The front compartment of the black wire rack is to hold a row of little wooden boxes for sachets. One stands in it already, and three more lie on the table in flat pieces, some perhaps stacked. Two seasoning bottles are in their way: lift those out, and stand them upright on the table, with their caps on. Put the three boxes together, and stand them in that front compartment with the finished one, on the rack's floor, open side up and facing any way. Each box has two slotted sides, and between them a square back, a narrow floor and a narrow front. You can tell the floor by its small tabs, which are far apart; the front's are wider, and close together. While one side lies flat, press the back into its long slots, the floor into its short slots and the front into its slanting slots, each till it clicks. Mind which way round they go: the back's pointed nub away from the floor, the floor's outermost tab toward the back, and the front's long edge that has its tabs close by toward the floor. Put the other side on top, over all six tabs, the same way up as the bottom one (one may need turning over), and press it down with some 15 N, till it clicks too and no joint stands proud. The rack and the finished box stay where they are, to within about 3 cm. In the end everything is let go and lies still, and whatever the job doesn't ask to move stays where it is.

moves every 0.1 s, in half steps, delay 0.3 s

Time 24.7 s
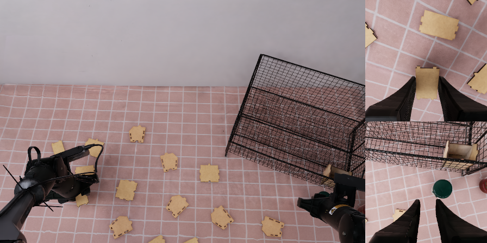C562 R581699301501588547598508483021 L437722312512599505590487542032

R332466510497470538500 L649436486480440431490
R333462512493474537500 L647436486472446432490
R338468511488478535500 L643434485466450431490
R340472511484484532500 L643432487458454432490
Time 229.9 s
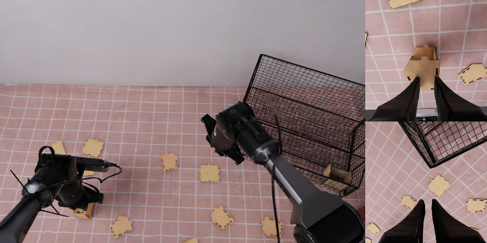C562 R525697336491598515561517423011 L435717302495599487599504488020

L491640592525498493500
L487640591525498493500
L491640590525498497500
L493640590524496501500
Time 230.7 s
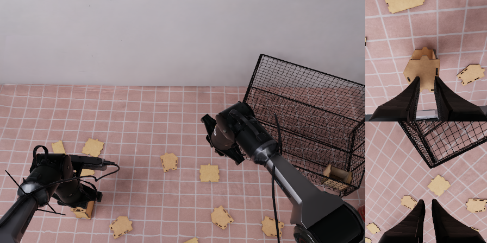C562 R525697336491598515561517423011 L435717303500599489599499488020

L497640588524498501500
L495642588524498501500
L495642588524498501500
L497642588524498501500
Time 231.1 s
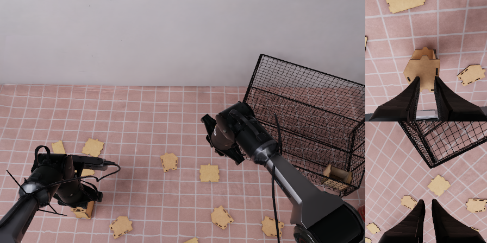C562 R525697336491598515561517423011 L435717303498599489599500488020

L497642588524498501500
L497638588526498501500
L497640588526498501500
L497640588524498501500
L497640588524498501500
L495640588524498501500
L495640588524498501500
L500500500500500500500
hold
L490506501
L490510501
L494510503
L494510503
L494510503
L494510503
L492504501498500500500
L492496497494498501500
L491482491488498501500
L492466483482498502500
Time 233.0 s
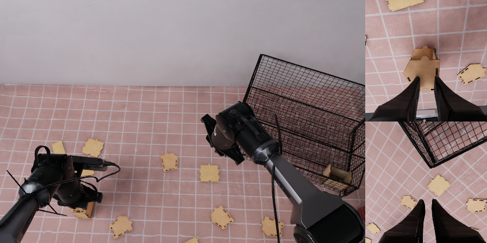C562 R525697336491598515561517423011 L435717302498599488599500488020

L494466483486498500500
L494472485492498499500
L490486499510498497540
L489492511527498497540
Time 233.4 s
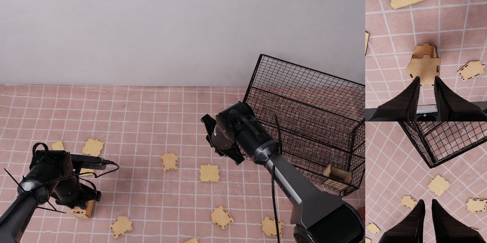C562 R525697336491598515561517423011 L434714301498598483599500488020

L490498513529500495534
L494502515527500495515
L499500512517500496505
L501498506508500497500
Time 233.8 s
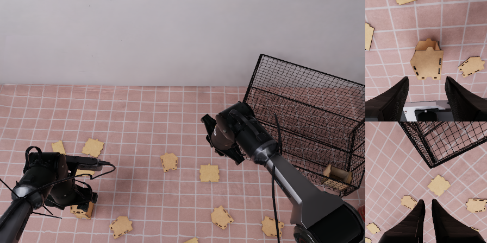C562 R525697336491598515561517423011 L432712300498599488599500489058

L502496504
L502496502
L502496502
L502496502
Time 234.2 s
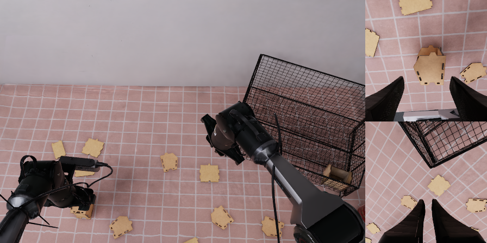C562 R525697336491598515561517423011 L432713302499600497599501488068

L502496500
hold
hold
hold
hold
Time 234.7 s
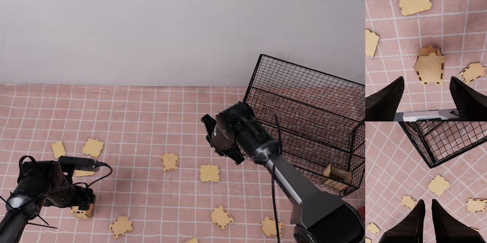C562 R525697336491598515561517423011 L432713302500600498599500489068

L500504498500500500460
L500508496500500500460
L499514492502498500466
L499518490502498500485
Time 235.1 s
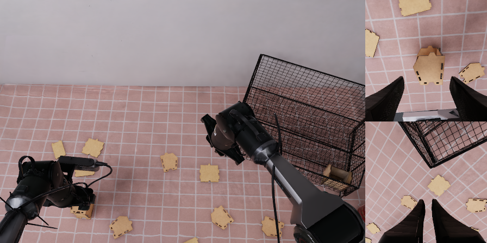C562 R525697336491598515561517423011 L432713302500600498599500489054

L499518492502498500495
L499516494
L498512496
L500510498
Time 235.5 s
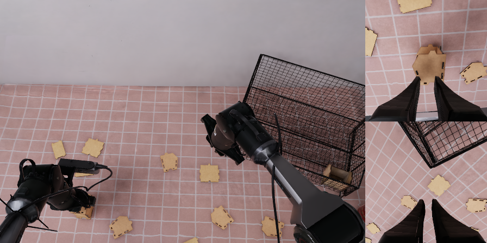C562 R525697336491598515561517423011 L432715300500600498599500489020

L500510500
L500510500
L502512498
L502514496
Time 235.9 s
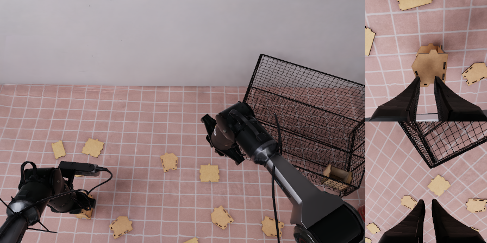C562 R525697336491598515561517423011 L432716300500600499599500489020

L501520488496502500500
L502526482492502501500
L500540470484500500500
L499556456478500501500
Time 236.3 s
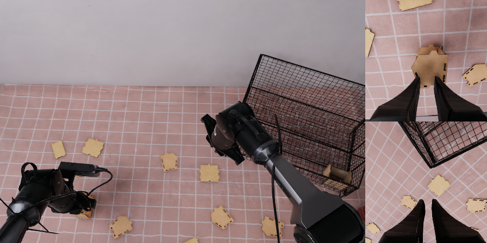C562 R525697336491598515561517423011 L432717300500600500599500489020

L499570443472500501500
L498578437468500500500
L497578429470500500500
L497582421470500500500
L498582417470500498500
L499582411470498496500
L501582411468498494500
L503580412465500490500
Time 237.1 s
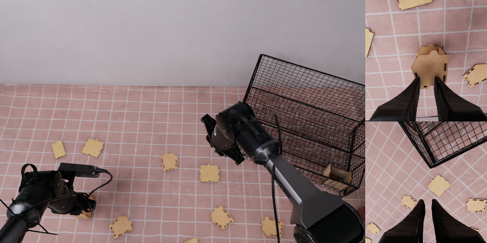C562 R525697336491598515561517423011 L431718300500600501599500489020

L502580420461500491500
L503580428459500493500
L501578440456500499500
L500578450453500502500
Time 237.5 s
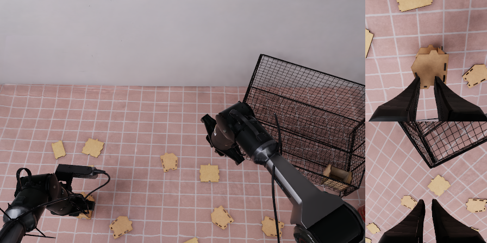C562 R525697336491598515561517423011 L431718300504600503599496489020

L499580439461500505500
L498580431471500509500
L497582421477502509500
L497582411479502510500
